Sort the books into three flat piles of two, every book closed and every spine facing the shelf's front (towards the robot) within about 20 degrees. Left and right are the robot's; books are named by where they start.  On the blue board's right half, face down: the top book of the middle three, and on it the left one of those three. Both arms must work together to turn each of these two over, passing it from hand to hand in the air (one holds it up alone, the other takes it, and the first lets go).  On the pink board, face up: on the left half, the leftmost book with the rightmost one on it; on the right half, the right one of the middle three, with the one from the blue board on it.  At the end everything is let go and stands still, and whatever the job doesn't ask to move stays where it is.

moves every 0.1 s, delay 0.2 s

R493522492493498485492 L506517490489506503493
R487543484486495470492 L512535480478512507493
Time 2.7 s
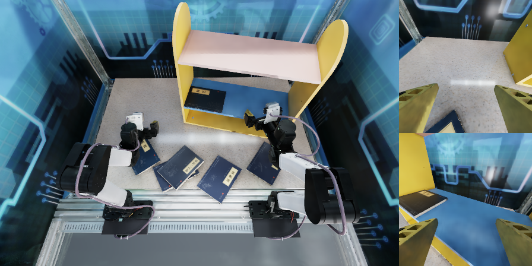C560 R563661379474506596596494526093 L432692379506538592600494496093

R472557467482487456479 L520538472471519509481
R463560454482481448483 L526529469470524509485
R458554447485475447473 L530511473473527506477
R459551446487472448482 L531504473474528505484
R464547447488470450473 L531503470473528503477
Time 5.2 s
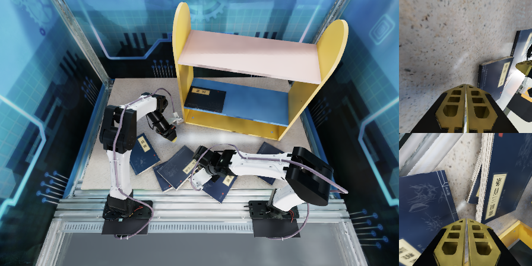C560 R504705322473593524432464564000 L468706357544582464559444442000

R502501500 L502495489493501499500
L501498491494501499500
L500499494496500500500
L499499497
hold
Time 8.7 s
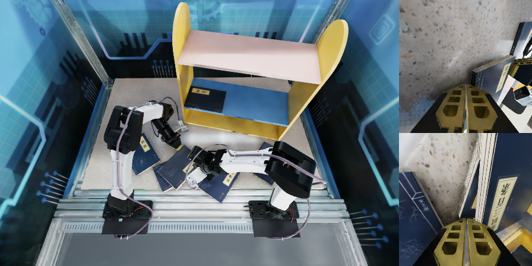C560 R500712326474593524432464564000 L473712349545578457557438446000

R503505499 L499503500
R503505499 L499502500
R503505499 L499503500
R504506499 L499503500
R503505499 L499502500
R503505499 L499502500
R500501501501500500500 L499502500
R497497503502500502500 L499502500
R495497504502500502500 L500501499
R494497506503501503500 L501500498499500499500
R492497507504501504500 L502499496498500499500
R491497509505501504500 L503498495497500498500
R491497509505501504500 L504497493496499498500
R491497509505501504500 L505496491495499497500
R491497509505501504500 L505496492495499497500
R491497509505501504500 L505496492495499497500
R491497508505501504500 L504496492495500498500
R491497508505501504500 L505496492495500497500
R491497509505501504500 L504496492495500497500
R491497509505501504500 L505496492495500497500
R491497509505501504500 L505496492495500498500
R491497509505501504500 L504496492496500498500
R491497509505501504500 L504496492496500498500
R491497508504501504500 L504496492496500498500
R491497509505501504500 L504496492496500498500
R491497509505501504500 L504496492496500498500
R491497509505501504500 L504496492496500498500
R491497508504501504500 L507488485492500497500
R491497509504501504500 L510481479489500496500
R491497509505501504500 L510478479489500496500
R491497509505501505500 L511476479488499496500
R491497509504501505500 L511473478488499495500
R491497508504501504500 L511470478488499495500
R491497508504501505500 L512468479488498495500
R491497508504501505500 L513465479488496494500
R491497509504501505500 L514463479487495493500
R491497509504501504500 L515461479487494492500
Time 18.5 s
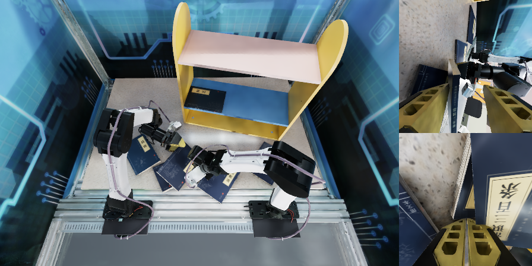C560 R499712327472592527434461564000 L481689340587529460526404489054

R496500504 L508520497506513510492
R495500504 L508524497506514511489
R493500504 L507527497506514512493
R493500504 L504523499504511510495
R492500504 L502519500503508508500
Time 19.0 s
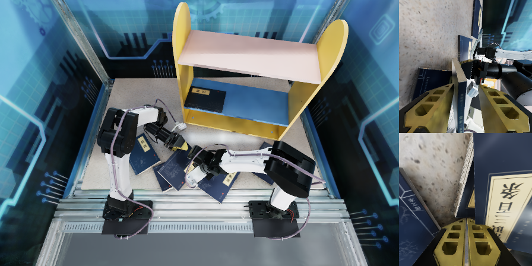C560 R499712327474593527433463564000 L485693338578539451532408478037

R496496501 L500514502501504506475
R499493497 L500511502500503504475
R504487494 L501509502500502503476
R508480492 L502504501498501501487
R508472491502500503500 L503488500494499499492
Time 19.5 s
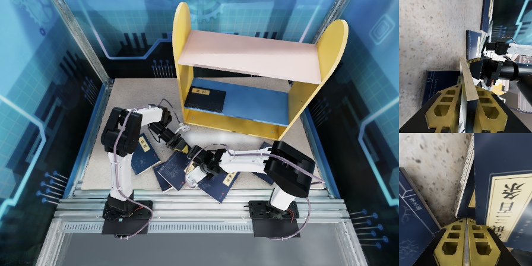C560 R500712326475594526432465565000 L484698339571549449538413468008

R508467489502500504500 L502478501494499499492
R497464500502519518514 L499464503495499499492
R486462512502539532507 L496454504495499499492
R484462517500550542507 L494462517502488505492
R480457521501554549500 L491473530509476512492
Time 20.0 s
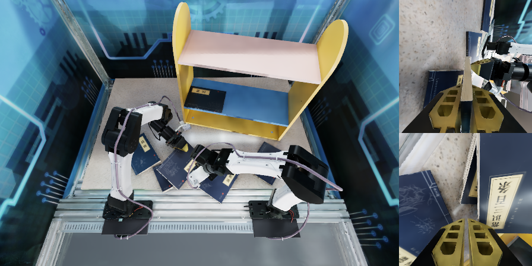C560 R502703325471591529444460572009 L484693340570548447538412471008

R481453522501553552507 L484472534516465514492
R481449522501551554505 L478471537520460515492
R482448522501549556509 L473469538522455513492
R484447521500548557506 L470468542523452511492
R485446519499546559509 L467467543524446507492
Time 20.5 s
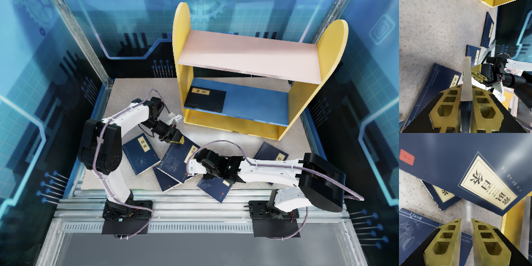C560 R500696329457576550515452586015 L479680345575563481559423475008

R487444519498544561506 L465462546526442503492
R488443517497542563509 L462454547532438497492
R489442516496540564506 L459445548537436493492
R490442515495538566508 L458443543543440491492
R492443514494536567506 L458440538547445490492
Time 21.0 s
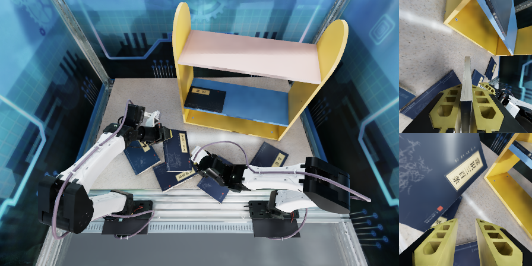C560 R497687332452554569574482565029 L466673349562567542573432501008

R495447513493534567509 L458442534547449488492
R496451511493532567506 L458441530547451486492
R498456510492530566507 L461437525544451476492
R500457509492528567505 L463432518543451467492
R501457509492526568500 L466428511540452453492
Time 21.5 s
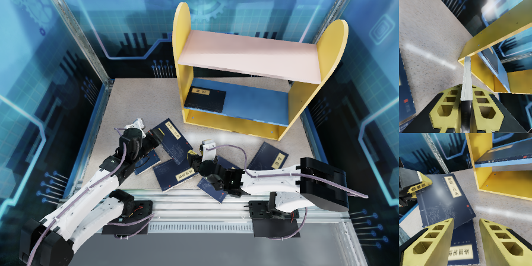C560 R493676335454531583585543531041 L458671352532541585568428509008

R502456509493524569500 L466428503539453442492
R501455509494522569500 L473438499533456438492
R501454509494520569500 L478450495528459437492
R499455509496518563500 L492463496522465448492
R498459509497515557500 L501474498517470459492
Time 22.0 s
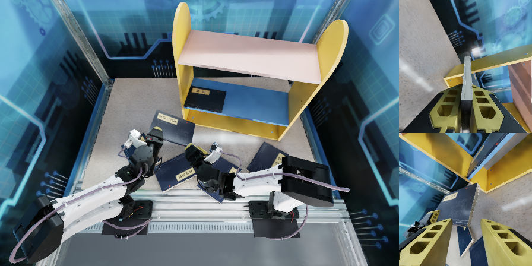C560 R492670338464514592545589504044 L458664353504510599530405508008

R498469506499510539500 L510479501512480473492
R497478504501506524500 L517478503509489483492
R500481501502504515500 L507475502509492485492
R500482501502503512500 L499476502508492487492
R502482500502503511500 L492476502508491487492
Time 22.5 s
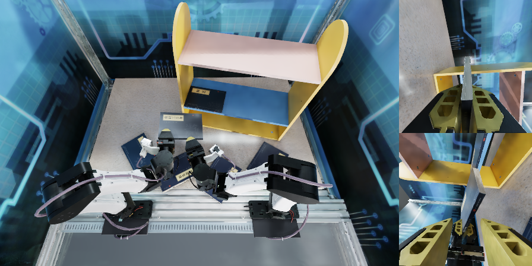C560 R490666341471505596512599498044 L467667353494507600514401508008

R502482500502503511500 L491475502508491487492
R502482500502502511500 L492475502508492487492
R502482500502502510500 L492475502508492487492
R501484499502502509500 L493478502507493488492
R501486499502501507500 L493483501506494491492
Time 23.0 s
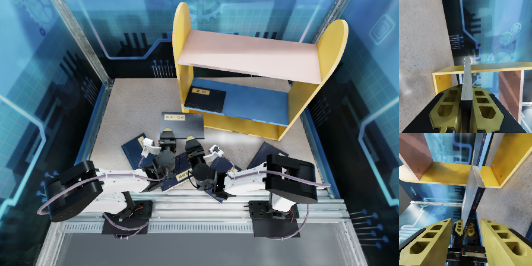C560 R490665341473504596508600498044 L467665354491505600511401506008

R501490499501501505500 L494489500504496494492
R501494500 L497493500503498496492
R500497500 L499497500
R500498499
hold
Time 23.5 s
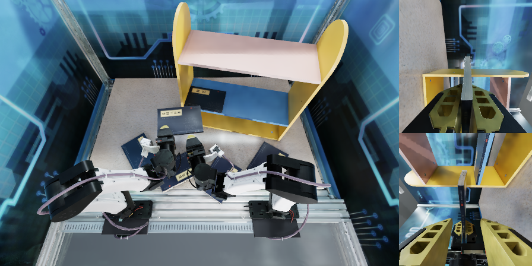C560 R490662341474501597502600499044 L465660354486500599501400501008

L502502500
L502503500
L502503500
L501503500
L501502500
L501502500
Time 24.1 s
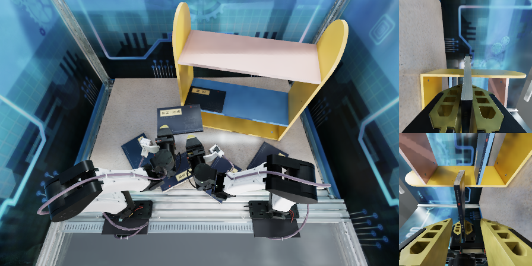C560 R490662341474501597502600499044 L465660354486500599501400500008

L501502500
L501502500
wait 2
R495499504501497498500
R490498508501495497500
R487497518501495497500
R485498526501495498500
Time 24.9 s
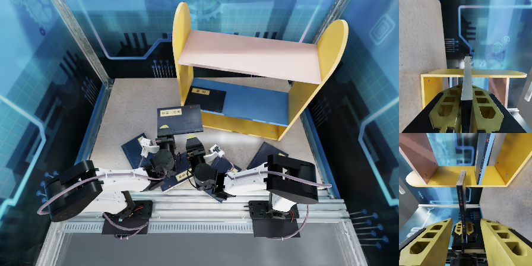C560 R490661341473501596501600500044 L465660354486500599501400500008

R488503530500497496500
R488511528500498494500
R488517522499498492500
R489517519499498493500
R492515514499498493500
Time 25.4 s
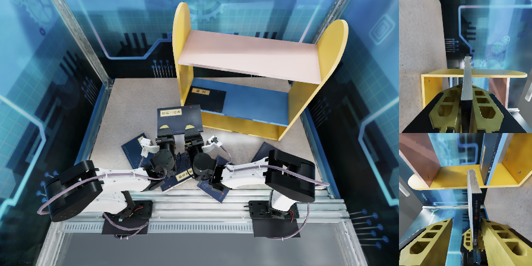C560 R488656350474498596497600501044 L465660354486500599502400501008

R494515510499499493500
R494516507499498493460
R494516506499498493460
R495510506500498496475 L500502500
R496504505501498499492 L500504500498500503492
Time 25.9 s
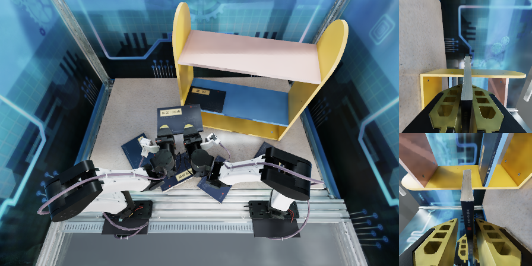C560 R487659352474501597502600500008 L465659354486499599499400499008

R496504505501498499492 L500503500498500503492
R496504505501498499492 L500503500498500503492
R496503504 L501502500
R498501503 L502501499
R499500502 L503500499
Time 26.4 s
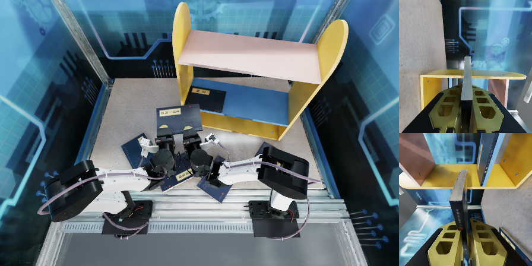C560 R486660352473500596501600500008 L464660354484500599500400500008

R499500502 L504499499
L504499499
L504499499
L504499499
L505500499
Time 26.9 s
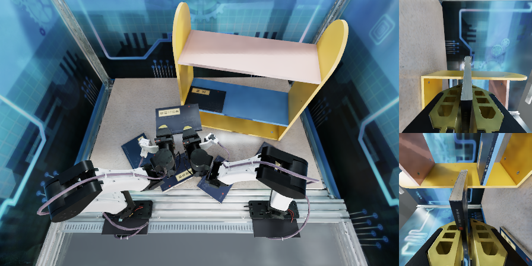C560 R486660353472500596500600500008 L463660354483501599501400501008

L505500500
L505500500
L505500500
L505500500
R501501502 L505500500
L505500500
L505500500
L505500500
R501501502 L505500500
R501501502 L505500500500503501537
L505500500500503501537
L503499500501501499527
R499500495 L494496502502497496500
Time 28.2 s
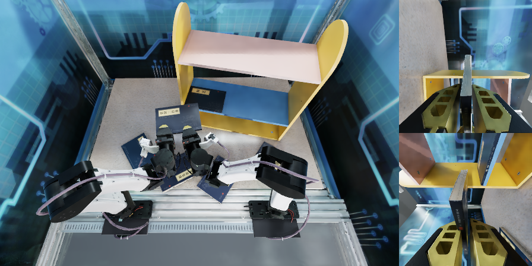C560 R486660354473500596504600501008 L466661353488502599506400503043

R498500494 L492496502502496495500
R500500495 L493496501502496495500
R500500496 L494496501502496495500
R500500496 L494496501502497495500
R500500497 L495497501502497496500
R501499498 L495498487501497497500
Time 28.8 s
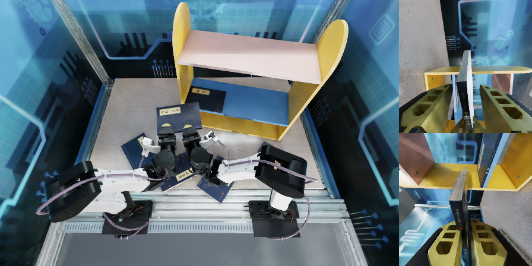C560 R486660354472500596504600501008 L467661353490502599505400502045

R502499499 L496500472
R503499500 L494501461
R502499500 L490503456
R502499500 L475506463499496503500
R502499500 L465509470498495505500
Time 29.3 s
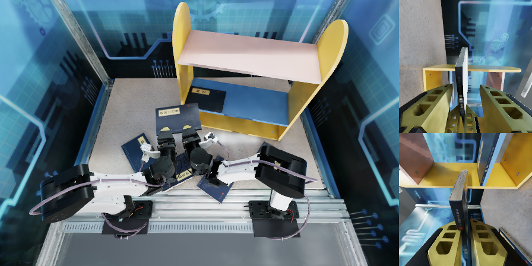C560 R486660354472500596503600500008 L467658344490499600498400499045

R502499500 L486530478492509519500
R502499500 L515550483486524532500
R502499500 L535570482479537537491
R502499500 L541583480474545537491
R502494497509497479492 L537576480472544528489
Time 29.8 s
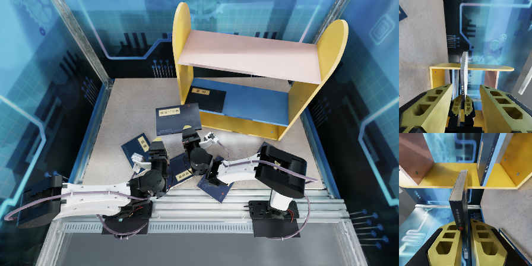C560 R486660354472500596503600500008 L465663336502505600508400505041

R503489493518492458492 L532565480472541520494
R517480490525494444492 L526557483473537516492
R528469488530496440492 L524550482474535513494
R545456486531502443492 L522543480476535511491
R558449486531508446492 L521537478477535509494
